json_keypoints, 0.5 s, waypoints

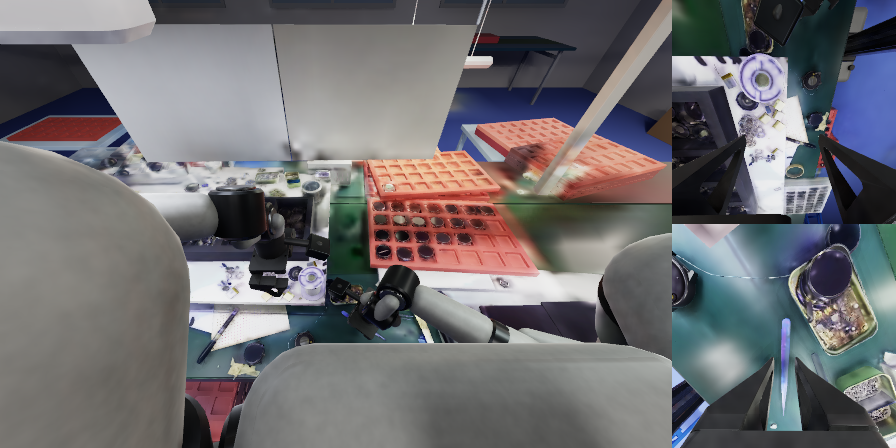R 311 -2 15, 14 21 -97, 84 -55 0, 25. L 343 179 192, -2 -1 -100, -100 0 2, 89. Base. Camera 65 60 634, 69 0 -72, 0 -100 0
{"right": {"points": [294.4, -27.0, 131.5, 292.4, 10.6, 15.3, 330.2, -14.0, 15.5]}, "left": {"points": [344.6, 180.4, 311.5, 288.3, 179.4, 192.4, 397.1, 179.5, 190.7]}, "base": [0.0, 0.0, 0.000]}

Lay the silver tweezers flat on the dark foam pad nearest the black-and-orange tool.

{"right": {"points": [295.8, -26.4, 128.9, 294.3, 11.5, 12.7, 333.2, -13.6, 13.3]}, "left": {"points": [344.9, 180.4, 311.5, 288.3, 179.4, 192.5, 397.1, 179.5, 190.6]}, "base": [0.0, 0.0, -0.002]}
